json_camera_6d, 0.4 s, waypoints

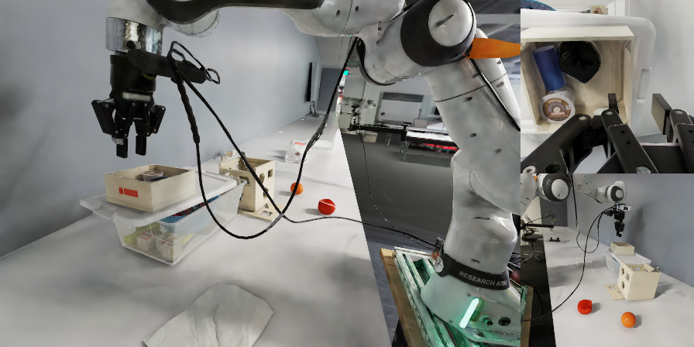R -250 -46 492, -17 94 28, -42 19 -89, 37. Camera 362, 8 -95 -29
{"arm": {"position": [-0.250, -0.046, 0.492], "rotation": [0.893, 0.273, -0.359, -0.415, 0.189, -0.890], "gripper": 0.037}}

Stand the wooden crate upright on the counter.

{"arm": {"position": [-0.264, -0.050, 0.494], "rotation": [0.888, 0.281, -0.363, -0.424, 0.202, -0.883], "gripper": 0.037}}
